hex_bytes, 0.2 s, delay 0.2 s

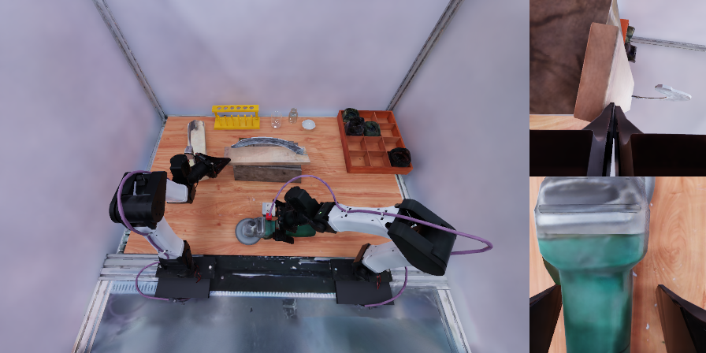R 32 817 259, -73 68 2, 2 -1 100, 87. L -167 733 510, 59 20 78, 12 -98 16, 0. Camera 857, -1 86 51, 100 2 0

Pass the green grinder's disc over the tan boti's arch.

8047FE80180C7F1809000800800800800800800FFF
